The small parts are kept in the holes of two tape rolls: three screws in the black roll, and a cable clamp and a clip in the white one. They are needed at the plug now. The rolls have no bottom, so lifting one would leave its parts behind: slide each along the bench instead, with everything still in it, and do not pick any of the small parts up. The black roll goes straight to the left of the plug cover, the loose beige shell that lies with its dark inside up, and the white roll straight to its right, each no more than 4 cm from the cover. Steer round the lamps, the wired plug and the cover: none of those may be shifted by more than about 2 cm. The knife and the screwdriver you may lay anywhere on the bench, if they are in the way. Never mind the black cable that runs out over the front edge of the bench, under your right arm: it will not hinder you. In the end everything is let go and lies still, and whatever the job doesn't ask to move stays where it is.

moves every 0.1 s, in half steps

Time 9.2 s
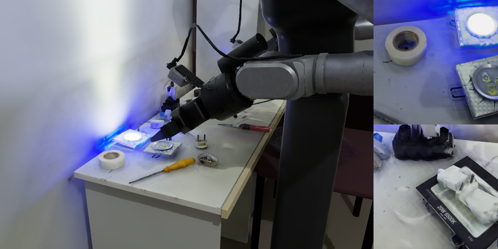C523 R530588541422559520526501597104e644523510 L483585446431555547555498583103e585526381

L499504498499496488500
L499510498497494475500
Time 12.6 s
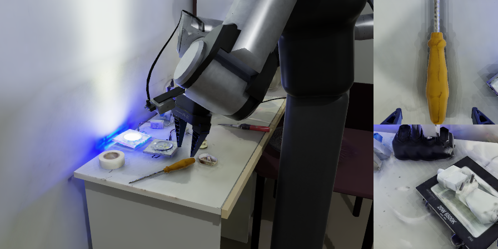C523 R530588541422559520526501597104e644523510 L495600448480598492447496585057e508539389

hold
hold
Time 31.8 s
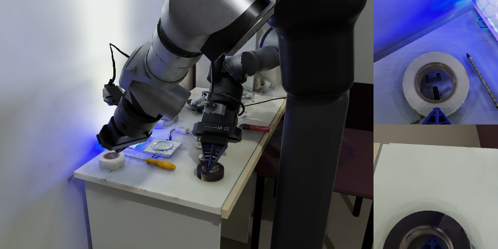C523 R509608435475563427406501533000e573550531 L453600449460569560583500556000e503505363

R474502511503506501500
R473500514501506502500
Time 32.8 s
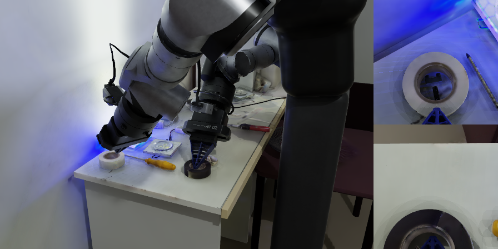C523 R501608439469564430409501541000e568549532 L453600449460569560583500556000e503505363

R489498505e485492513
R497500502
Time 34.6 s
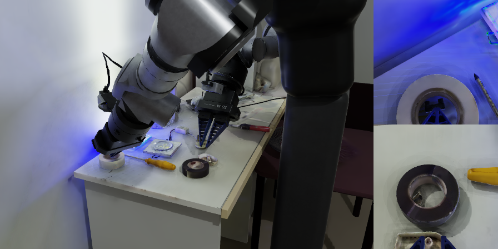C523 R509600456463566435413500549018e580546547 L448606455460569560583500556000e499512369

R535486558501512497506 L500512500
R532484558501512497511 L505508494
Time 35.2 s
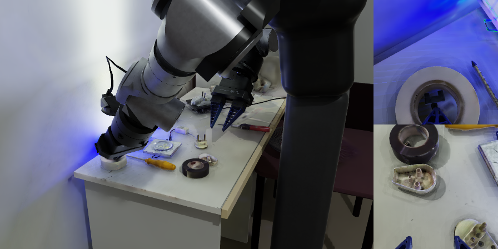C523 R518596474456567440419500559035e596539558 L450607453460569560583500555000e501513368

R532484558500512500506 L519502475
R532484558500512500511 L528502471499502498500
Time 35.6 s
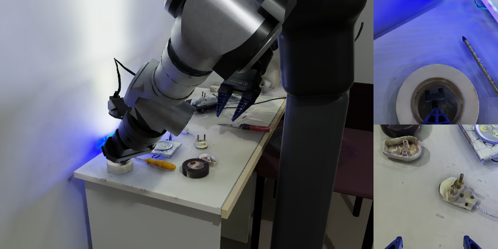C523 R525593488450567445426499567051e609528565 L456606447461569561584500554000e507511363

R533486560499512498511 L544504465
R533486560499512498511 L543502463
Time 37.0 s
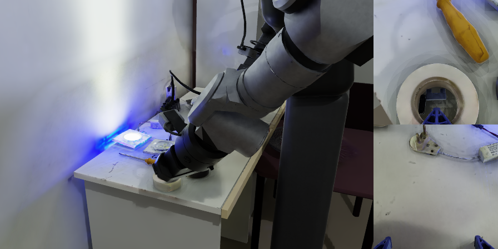C523 R536589508444567452435500576068e622505573 L487606427463568563586500551000e538505350

L566504469
L567504474499502498500
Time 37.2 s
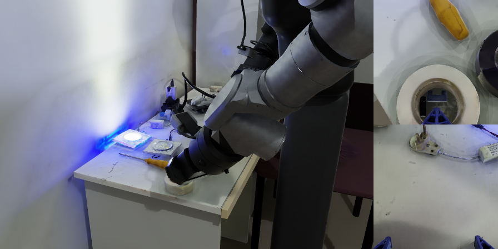C523 R536589508444567452435500576068e622505573 L494607424463569563586500551000e544503350

L565502485499506498500
L562502491499508498500
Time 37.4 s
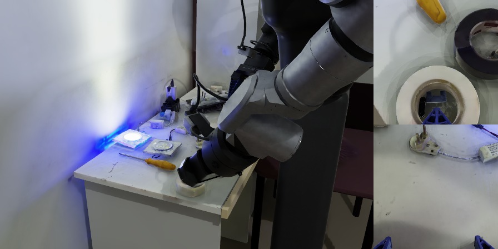C523 R536589508443567452435500576068e622505573 L500607423465569563588500548000e548502350

L561502504499508498500
L561502511499508498500
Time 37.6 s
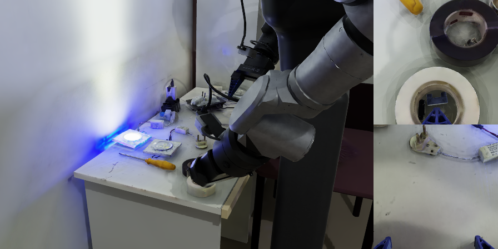C523 R536589508443567452435500576068e622505573 L506607423467569564589500545000e551501350

L559500523500510500500
L555500530500510500500
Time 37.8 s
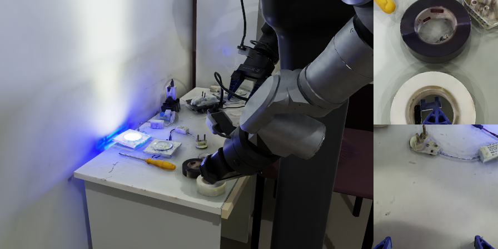C523 R536589508443567452435500576068e622505573 L512607426469569565591501542000e554501350

L549500539501510497500
L545500544501510497500
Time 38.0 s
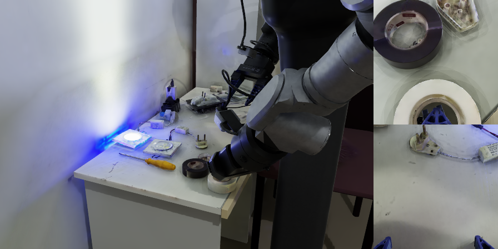C523 R536589508443567452435500576068e622505573 L515607429471570566592500540000e554502350

L537498550500510500500
L532498553502508499500
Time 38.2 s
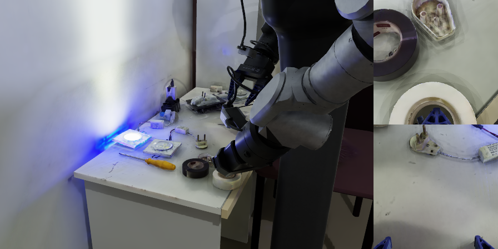C523 R536589508443567452435500576068e622505573 L520607434474570567593500536000e553504351

L528498556503506501500
L527498557501506502500
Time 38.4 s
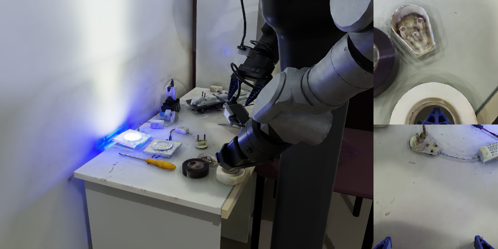C523 R536589508443567452435500576068e622505573 L523607440475570567594501534000e553507352

L528498558502506499500
L525496558502508499500
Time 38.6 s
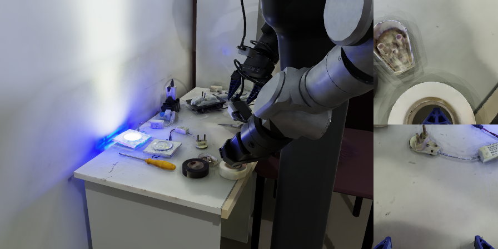C523 R536589508443567452435500576068e622505573 L525607445477570568595500532000e552510353

L520496557502506499500
L516496559502506499500e492540517
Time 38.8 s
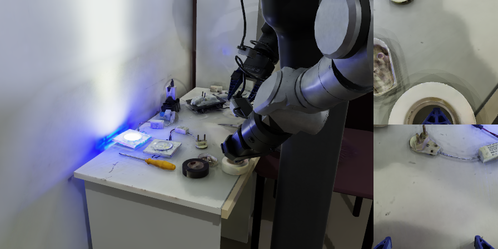C523 R536589508443567452435500576068e622505573 L527607451479570568595500530000e550514354

L505496560502506499500
L495496559502506499500
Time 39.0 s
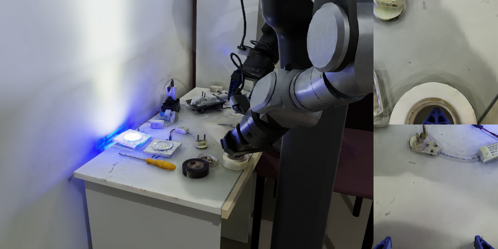C523 R536589508443567452435500576068e622505573 L527607457480570569596500528000e548518356

L481496554501506502500
L477496547501506502500
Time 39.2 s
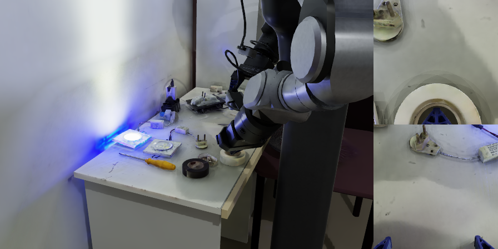C523 R536589508443567452435500576068e622505573 L525607462481570569597500526000e544522358

L483498531
L484498526
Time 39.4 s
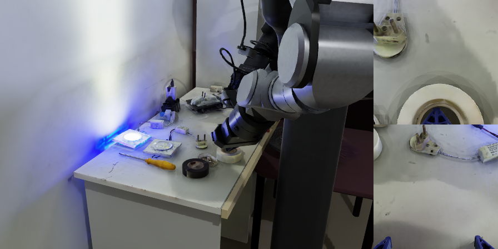C523 R536589508443567452435500576068e622505573 L523607465482569570597500525000e541524359

L485500520
L484498519500502500500
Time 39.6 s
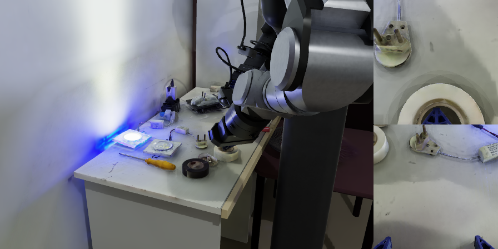C523 R536589508443567452435500576068e622505573 L521607467482569570597500525000e539526361

L487500513
L489500512
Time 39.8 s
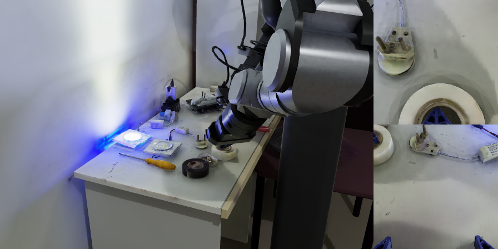C523 R536589508443567452435500576068e622505573 L520607468482569570597500525000e537526361

L495502506
L495500506
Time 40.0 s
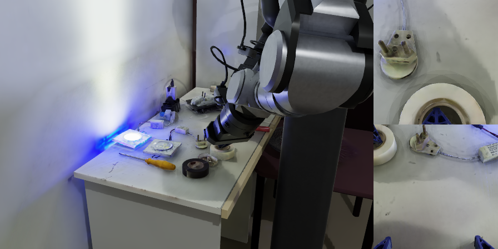C523 R536589508443567452435500576068e622505573 L519607469482569570597500524000e536527362

L495500506
L494500509
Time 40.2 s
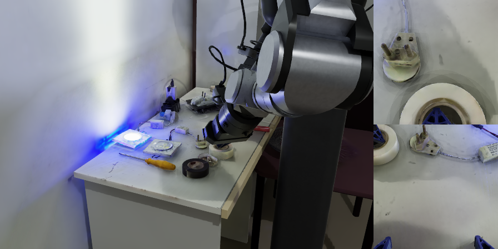C523 R536589508443567452435500576068e622505573 L518607469482569570597500524000e535527362

L494502509
L495500506
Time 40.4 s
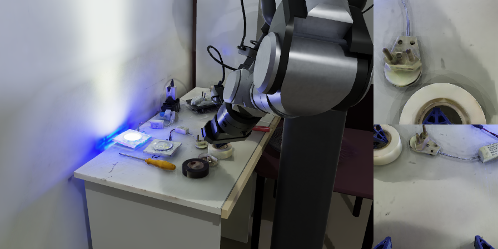C523 R536589508443567452435500576068e622505573 L517607470482569570597500524000e535528363

hold
hold
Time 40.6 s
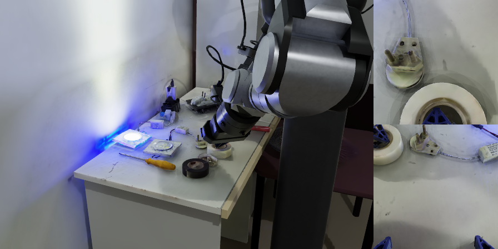C523 R536589508443567452435500576068e622505573 L517607470482569570597500524000e534528363

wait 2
L502492496
L503486493
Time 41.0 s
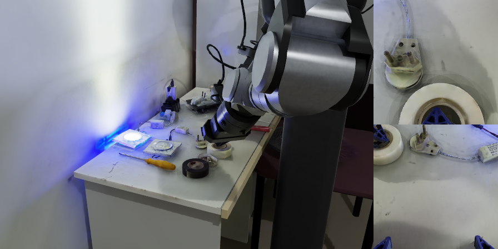C523 R536589508443567452435500576068e622505573 L518606470483569570597500524000e534527362

L504472481500500500514
L504460471500500500508
